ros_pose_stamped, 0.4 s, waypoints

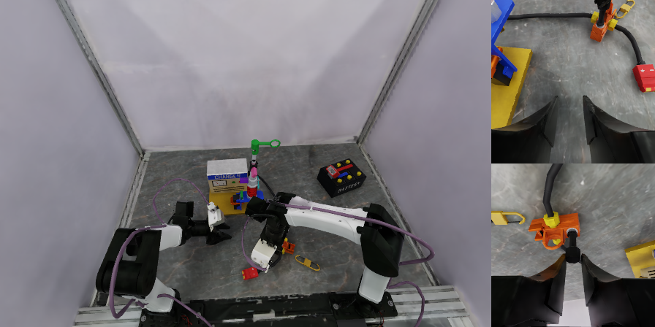R 218 -49 92, -3 1 -100, 50 87 -1, 21. L 259 126 59, 13 -94 -32, -99 -14 2, 36. Camera -123 67 893, 65 -2 -76, -5 -100 -2
right_pose: {position: {x: 0.2183, y: -0.0487, z: 0.0916}, orientation: {x: -0.259, y: -0.966, z: -0.001, w: 0.014}}
right_gripper: {position: 0.0209}
left_pose: {position: {x: 0.2590, y: 0.1264, z: 0.0591}, orientation: {x: 0.617, y: -0.528, z: 0.436, w: 0.387}}
left_gripper: {position: 0.0360}

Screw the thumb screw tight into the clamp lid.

right_pose: {position: {x: 0.2210, y: -0.0466, z: 0.0856}, orientation: {x: -0.569, y: -0.822, z: 0.004, w: 0.001}}
right_gripper: {position: 0.0000}
left_pose: {position: {x: 0.2592, y: 0.1268, z: 0.0591}, orientation: {x: 0.617, y: -0.530, z: 0.436, w: 0.386}}
left_gripper: {position: 0.0366}
